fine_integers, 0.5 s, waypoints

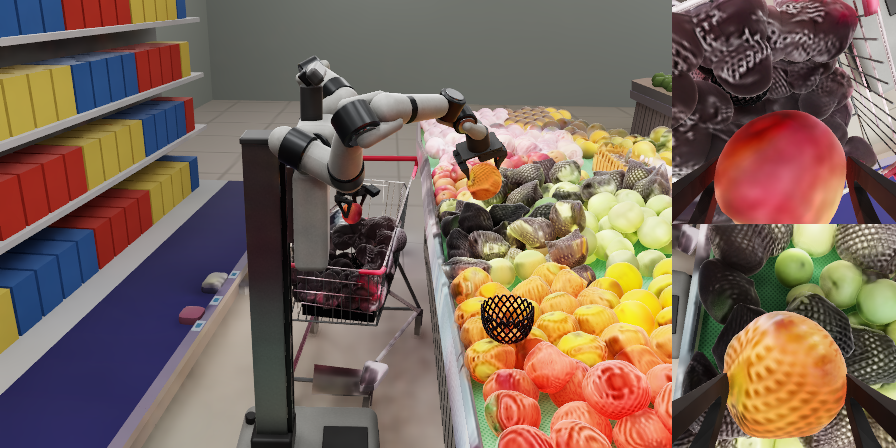R 477 -82 195, 25 45 -86, 94 9 32, 76. L 139 473 -110, 4 0 -100, -53 -85 -2, 79. Base. Camera 146 -1679 628, -3 94 -34, 100 3 0
47734,-8195,19475,-18900,-22470,-7963,7560,13883,47285,-11024,-30106,8590,-612,7891,0,0,0

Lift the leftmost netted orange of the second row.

44729,3935,17790,-12101,-26706,-10695,6467,4956,50574,-20204,-29796,9025,716,6886,0,0,1
